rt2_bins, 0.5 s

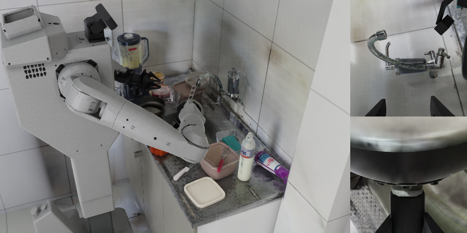R 488 94 206, -7 64 -77, 48 -65 -59, 26. L 433 235 386, 71 -70 -3, 9 14 -99, 39. Camera -144 -1431 1385, 31 77 -56, 93 -37 0

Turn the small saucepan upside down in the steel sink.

0 137 144 63 46 76 146 254 128 128 127 127 127 129 143
